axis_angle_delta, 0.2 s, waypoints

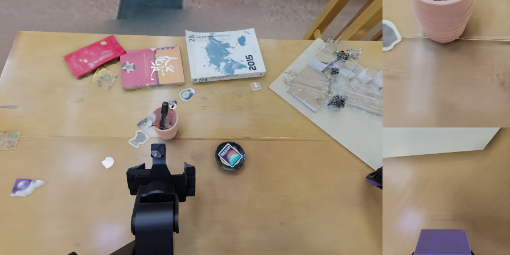R 336 -457 51, 8 -13 -99, -78 -62 2, 27. L 380 152 130, 64 0 -77, 0 -100 0, 99. Camera 303 104 617, 35 -4 -94, -4 -100 3

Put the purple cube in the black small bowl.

right position: 1.4 4.2 2.9; rotation: -0.06 -0.17 0.98 8.1; gripper: 0.0
left position: 0.0 0.0 0.0; gripper: 10.0
